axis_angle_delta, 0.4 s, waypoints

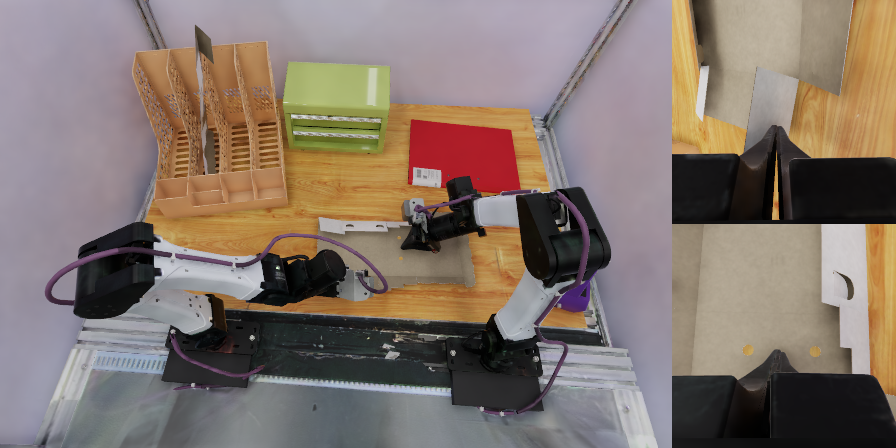R 257 -119 21, -6 83 -55, 100 8 1, 0. L 159 65 57, 51 -46 -73, -84 -7 -54, 0. Camera -197 22 895, 50 3 -87, 7 -100 0

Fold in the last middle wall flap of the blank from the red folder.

right position: -0.4 -0.3 -0.7; rotation: -0.83 0.54 -0.12 1.8
left position: 3.1 -1.6 0.4; rotation: -0.57 0.41 -0.71 2.4
